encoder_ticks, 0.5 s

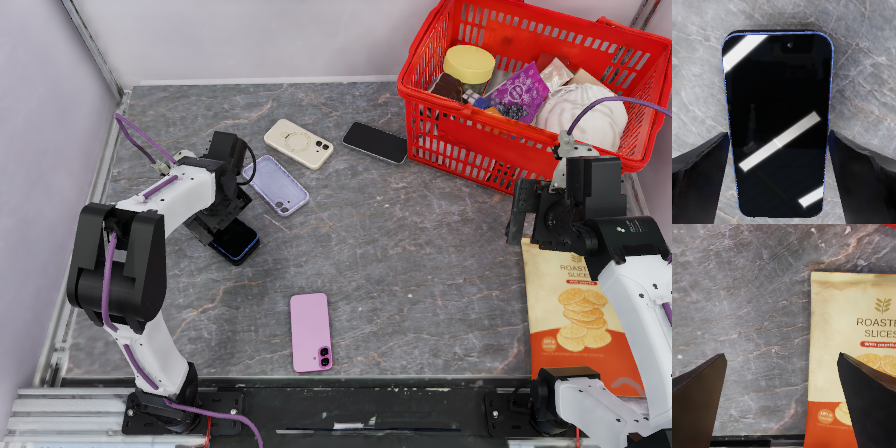R joints 3 58 55 -47 1 9, 259 -284 183, 64 3 -77, -7 -99 -9, 83. L joints -12 103 65 -38 -26 -59, 355 281 44, 31 38 -87, 78 -62 0, 72. Camera -163 13 957, 49 3 -87, 1 -100 -3
2085,2713,2670,1517,2059,2154,83,1914,3215,2792,1614,1749,1372,72

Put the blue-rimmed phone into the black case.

2085,2713,2670,1517,2059,2154,83,1915,3224,2786,1622,1750,1380,58
